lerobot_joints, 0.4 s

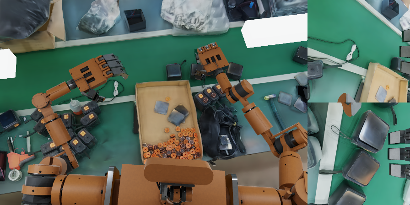R joints 153 -73 -149 -57 8 18 38, 697 -179 91, -21 -7 -97, -83 54 14, 83, tips -129 -42 140, -185 -135 129, -164 -166 126, -139 -192 113. L joints -100 -79 -123 100 -93 -88 -103, 492 317 221, -2 10 -99, 99 -14 -4, 114, tips -131 41 141, -208 171 111, -181 199 109, -155 226 96. Camera -46 55 1355, 39 2 -92, 6 -100 1
{"right_j1.pos": 153.5, "right_j2.pos": -73.3, "right_j3.pos": -148.7, "right_j4.pos": -57.4, "right_j5.pos": 8.4, "right_j6.pos": 18.0, "right_j7.pos": 38.1, "right_grip.pos": 73, "right_thumb_x.pos": -129.3, "right_thumb_y.pos": -42.3, "right_thumb_z.pos": 140.4, "right_index_x.pos": -184.9, "right_index_y.pos": -134.6, "right_index_z.pos": 129.0, "right_middle_x.pos": -163.7, "right_middle_y.pos": -166.0, "right_middle_z.pos": 126.3, "right_ring_x.pos": -138.5, "right_ring_y.pos": -191.8, "right_ring_z.pos": 113.2, "left_j1.pos": -99.7, "left_j2.pos": -79.3, "left_j3.pos": -123.2, "left_j4.pos": 99.8, "left_j5.pos": -93.1, "left_j6.pos": -87.7, "left_j7.pos": -103.4, "left_grip.pos": 95, "left_thumb_x.pos": -131.2, "left_thumb_y.pos": 41.3, "left_thumb_z.pos": 141.4, "left_index_x.pos": -207.6, "left_index_y.pos": 170.7, "left_index_z.pos": 111.1, "left_middle_x.pos": -180.9, "left_middle_y.pos": 199.2, "left_middle_z.pos": 108.6, "left_ring_x.pos": -154.8, "left_ring_y.pos": 226.2, "left_ring_z.pos": 96.4}

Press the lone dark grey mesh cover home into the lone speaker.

{"right_j1.pos": 151.6, "right_j2.pos": -72.9, "right_j3.pos": -144.1, "right_j4.pos": -60.6, "right_j5.pos": 13.6, "right_j6.pos": 22.3, "right_j7.pos": 29.3, "right_grip.pos": 72, "right_thumb_x.pos": -129.2, "right_thumb_y.pos": -42.4, "right_thumb_z.pos": 140.3, "right_index_x.pos": -184.5, "right_index_y.pos": -134.3, "right_index_z.pos": 129.2, "right_middle_x.pos": -163.5, "right_middle_y.pos": -165.8, "right_middle_z.pos": 126.4, "right_ring_x.pos": -138.3, "right_ring_y.pos": -191.6, "right_ring_z.pos": 113.2, "left_j1.pos": -99.7, "left_j2.pos": -79.3, "left_j3.pos": -123.2, "left_j4.pos": 99.8, "left_j5.pos": -93.1, "left_j6.pos": -87.7, "left_j7.pos": -103.4, "left_grip.pos": 94, "left_thumb_x.pos": -131.8, "left_thumb_y.pos": 41.3, "left_thumb_z.pos": 141.4, "left_index_x.pos": -207.6, "left_index_y.pos": 170.7, "left_index_z.pos": 111.1, "left_middle_x.pos": -180.8, "left_middle_y.pos": 199.1, "left_middle_z.pos": 108.5, "left_ring_x.pos": -154.8, "left_ring_y.pos": 226.3, "left_ring_z.pos": 96.3}
